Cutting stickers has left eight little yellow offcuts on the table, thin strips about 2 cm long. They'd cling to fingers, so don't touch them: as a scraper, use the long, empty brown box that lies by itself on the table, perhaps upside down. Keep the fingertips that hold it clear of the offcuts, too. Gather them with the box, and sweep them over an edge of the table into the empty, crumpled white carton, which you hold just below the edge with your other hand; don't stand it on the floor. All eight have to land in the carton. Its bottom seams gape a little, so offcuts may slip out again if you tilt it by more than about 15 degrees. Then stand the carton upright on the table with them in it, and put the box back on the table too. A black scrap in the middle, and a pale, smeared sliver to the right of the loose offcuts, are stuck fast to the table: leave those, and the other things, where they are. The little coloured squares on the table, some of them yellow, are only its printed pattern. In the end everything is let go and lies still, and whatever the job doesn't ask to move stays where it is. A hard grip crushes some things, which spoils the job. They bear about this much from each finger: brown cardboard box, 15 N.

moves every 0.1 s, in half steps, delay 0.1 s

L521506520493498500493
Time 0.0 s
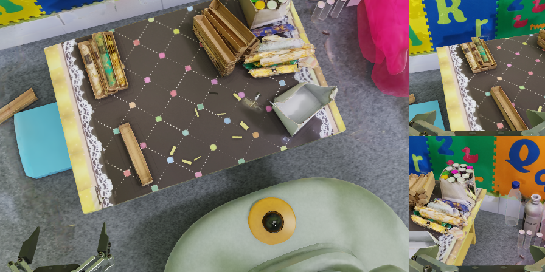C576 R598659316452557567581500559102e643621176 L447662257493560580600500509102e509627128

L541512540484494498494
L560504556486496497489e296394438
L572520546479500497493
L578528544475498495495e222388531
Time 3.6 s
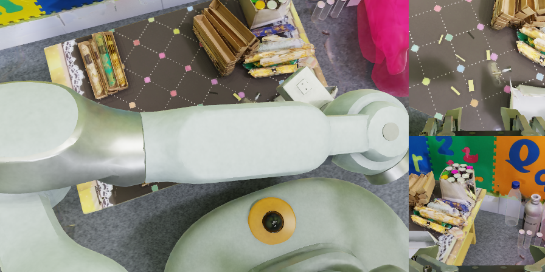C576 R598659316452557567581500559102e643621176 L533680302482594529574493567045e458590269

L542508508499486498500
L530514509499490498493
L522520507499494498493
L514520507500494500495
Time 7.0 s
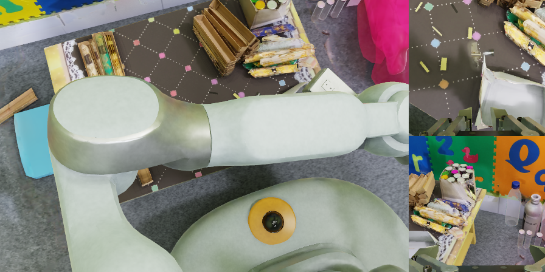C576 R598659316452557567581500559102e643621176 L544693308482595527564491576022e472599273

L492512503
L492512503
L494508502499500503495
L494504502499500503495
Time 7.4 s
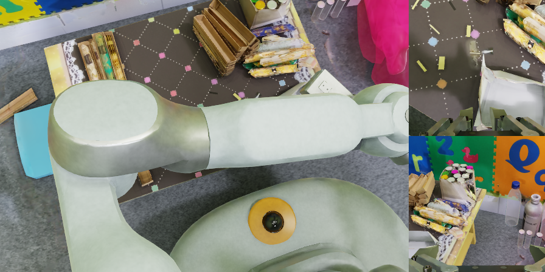C576 R598659316452557567581500559102e643621176 L544695308482595527564491576019e472600273

L496502501501500502494
L497502499500500500494
L496502498498500501494
L497500499498500501495
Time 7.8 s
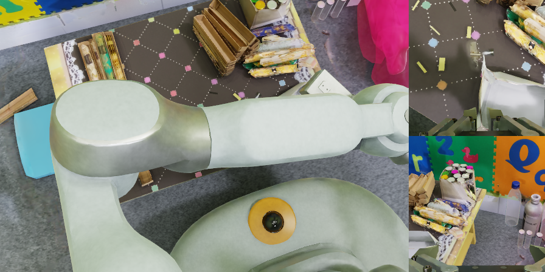C576 R598659316452557567581500559102e643621176 L543696308481595527564491576012e472601273

L497500499500500500495
L500500500500500500495
L498500501500500500495
L498500501500500500495
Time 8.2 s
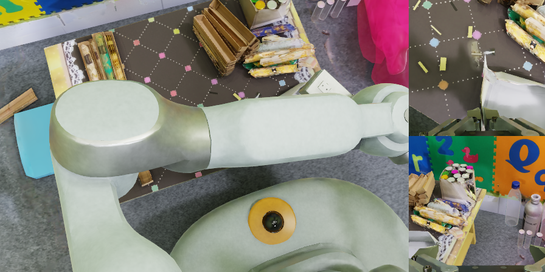C576 R598659316452557567581500559102e643621176 L543696308481595526564491576005e472601273

L500500500500500500495
L500500500500500500507
hold
hold
hold
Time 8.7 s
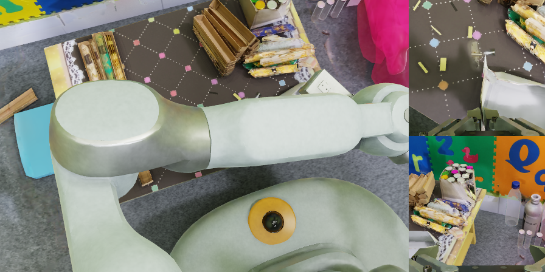C576 R598659316452557567581500559102e643620176 L543696308481595526564491576005e471600273

L498476501
L498454501
R478506500499498498495e533482514 L473456492502506499500
R457510500495496496500e547484526 L448470480502510499500
R447512493492492496500 L440482475500510500500
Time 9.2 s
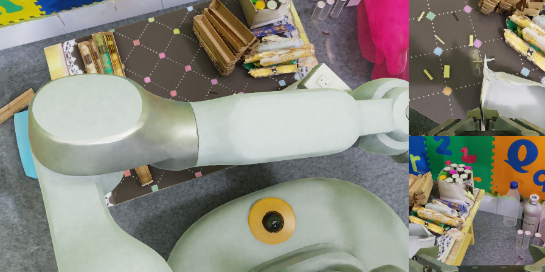C576 R597659317453558566581499558100e646620178 L539689307482595527566491575005e467596272

R437510497495490496495 L444490475500512500500
R430512499495490496500 L439496474500512500500
R422512499495490496500e566494576 L430500472501512502500
R445504501496494498500e571476566 L456500481501508502500
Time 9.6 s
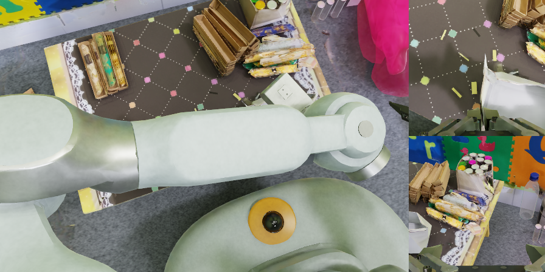C576 R585663317452563561578499562095e653621186 L526687302484595529572491569005e453593265

R446514491494490494500 L457500479498508501500
R436516495494492494500 L445498477500512500500
R423516494493488493500e587456656 L428500472500510500500
R445512494497490495500e556466619 L457500479500508500500
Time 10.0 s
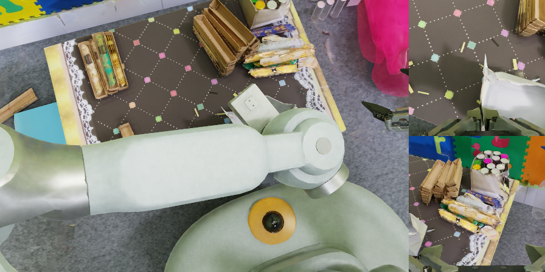C576 R573665317452567556576500565094e668615205 L515687298486594530576491564005e442590257

R447510497497490495492 L456500481500508500500
R436516495494492494492 L445498477500512500500
R426512502496490493494e508496651 L428500472500510500500e444464434
R448508499497492495500e504488613 L456500481500508500500
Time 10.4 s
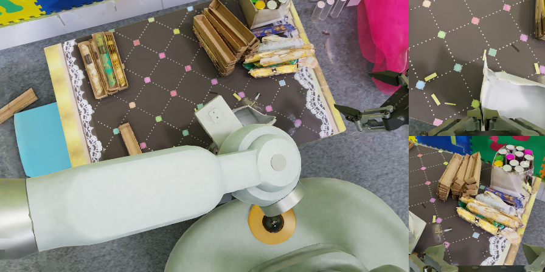C576 R562668316452571551573500569087e675613229 L504687294488594531581491559005e432586247

R451508502499492496495 L452500479498508501500
R437514497497494495495 L444500475500510500500
R426514497497494495500e461518618 L429500471500508500500
R448504501499492496500e475502587 L457500479500508500500
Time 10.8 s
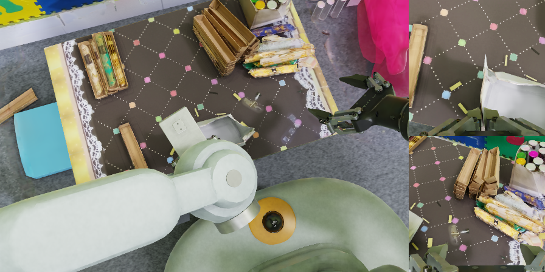C576 R551671315453575547570500571083e672615249 L493687290490594531584491553005e424580235

R450506500501494497495 L457500476500506500500
R442514496498496497500 L449500467500508500500
R426516490495494496500e439526585 L434502460498508501500
R451508499e459506569 L459502472e483500432
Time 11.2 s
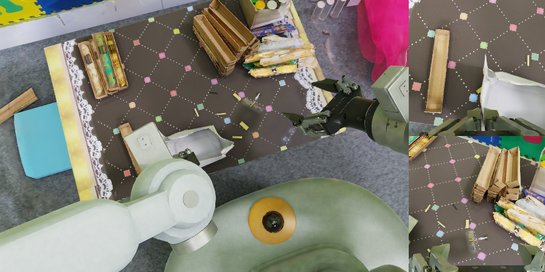C576 R540674313454577543568500574079e664619264 L483687284492594532587491548005e418577220

R450506498 L461502468e485504428
R442516489498498497500 L458502456500504500500
R427520482496496498500e428534551 L450504447
R451508495e454508546 L468502464
